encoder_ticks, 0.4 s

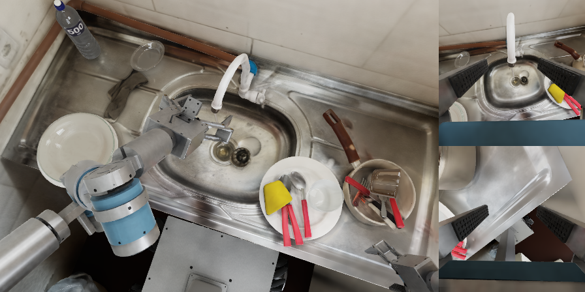R joints 138 -103 -59 -115 -54 141 -18, 339 -403 60, 1 0 -100, -68 -73 -1, 93. L joints -143 -104 141 -112 -9 126 -50, 548 114 274, 62 -13 -77, -20 -98 1, 93. Camera 307 18 912, 25 8 -96, 30 -96 0
3619,876,1376,741,1430,3658,1842,93,416,861,3652,779,1945,3477,1484,93

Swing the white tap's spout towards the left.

3622,880,1378,743,1430,3658,1839,93,427,875,3659,793,1955,3442,1490,72
